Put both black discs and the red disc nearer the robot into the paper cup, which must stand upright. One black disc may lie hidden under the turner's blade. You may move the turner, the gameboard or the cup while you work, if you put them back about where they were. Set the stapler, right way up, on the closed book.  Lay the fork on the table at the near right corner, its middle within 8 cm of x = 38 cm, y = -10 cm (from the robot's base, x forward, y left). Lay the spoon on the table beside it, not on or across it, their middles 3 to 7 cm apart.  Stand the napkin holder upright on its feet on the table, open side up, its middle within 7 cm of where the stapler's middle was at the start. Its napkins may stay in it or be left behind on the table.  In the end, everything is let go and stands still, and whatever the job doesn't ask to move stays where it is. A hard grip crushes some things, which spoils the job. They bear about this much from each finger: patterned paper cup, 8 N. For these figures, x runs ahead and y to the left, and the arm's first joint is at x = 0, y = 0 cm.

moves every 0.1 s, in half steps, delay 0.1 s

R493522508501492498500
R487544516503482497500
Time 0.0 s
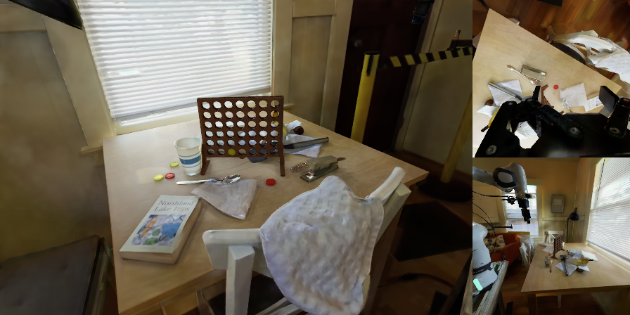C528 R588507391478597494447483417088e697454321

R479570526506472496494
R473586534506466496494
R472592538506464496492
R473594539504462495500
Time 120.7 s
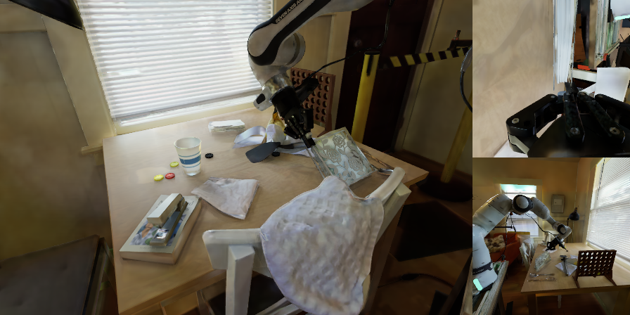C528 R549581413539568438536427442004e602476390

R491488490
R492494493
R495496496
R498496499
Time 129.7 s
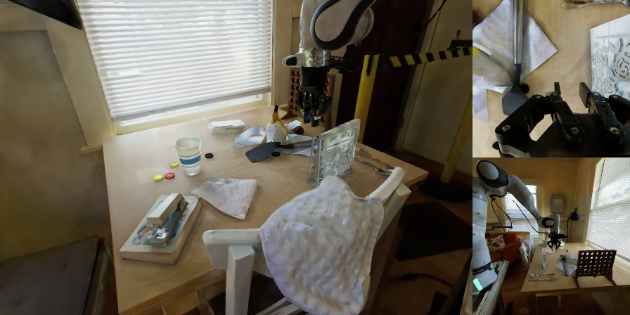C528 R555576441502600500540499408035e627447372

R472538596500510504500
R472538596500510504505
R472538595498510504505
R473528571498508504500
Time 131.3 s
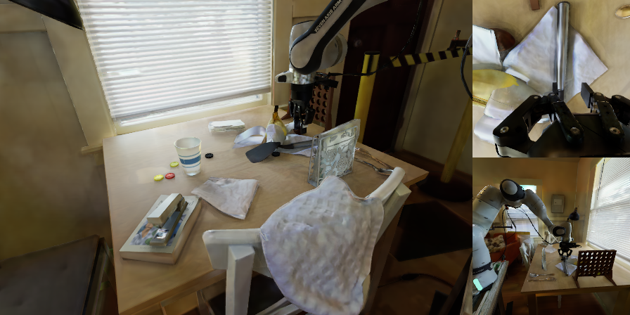C528 R554592467503600501532500405041e613462387

R479508504498502506500
R477504504498502506500
R478502502498502506500
R478502502498502506500
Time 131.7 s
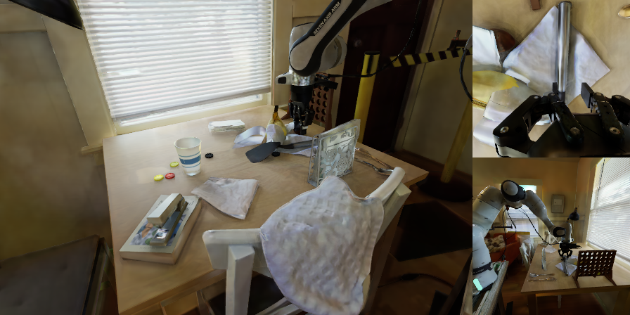C528 R554593468503600501531500405041e612463388

R480502501
R487504499
R494502500
hold
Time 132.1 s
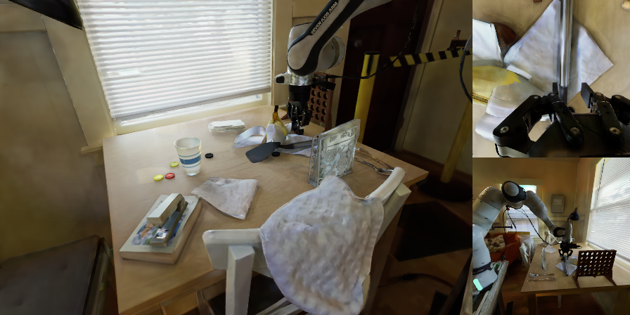C528 R551594468501600501531500405041e611464388

hold
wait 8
R502518496
R502538496
R499556497
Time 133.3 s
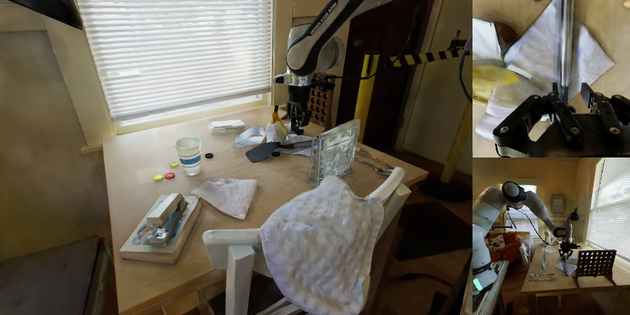C528 R551594468500600500531500405041e611465389

R500572500
R498572504
R498568506
R497548507
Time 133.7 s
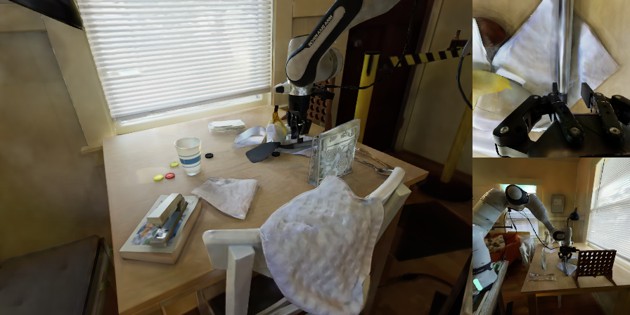C528 R551603466501600499531499405041e609468390

R494532509
R494518510
R494512510
R494508510
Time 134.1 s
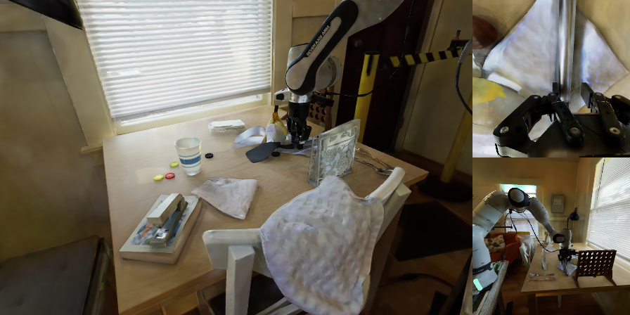C528 R552607466501600499531499405041e607470392

R494508509
R494508509502498501460
R495508507502498501460
R495508507502498501462
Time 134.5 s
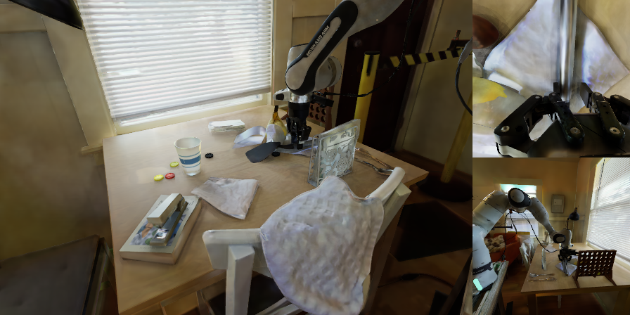C528 R551608467501600499531499405033e607471392

R495508507502500501471
R498506504502500501479
R498506504502500501479
R499506502502500501479
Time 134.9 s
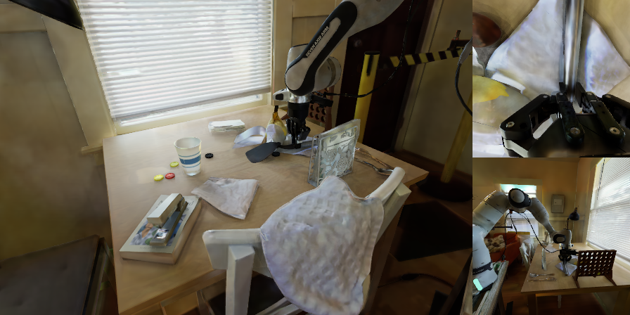C528 R551608467501600500531500405021e607471392

R499506502
R500506500
R502506501
R502506501
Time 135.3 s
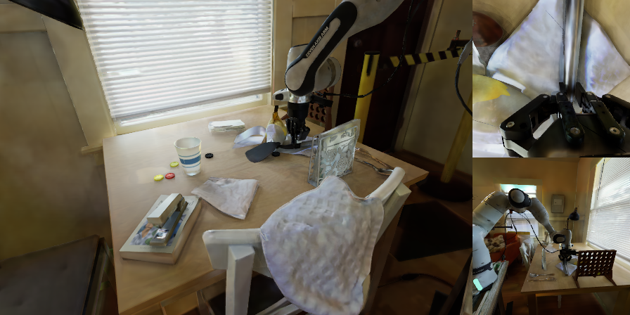C528 R551608468500600501531500405021e607471392

R503506499
R503506499
R503506499
R503506499
R503486499
R503468499
R503452499
R503436499
R503438497
R507444494
R512452492
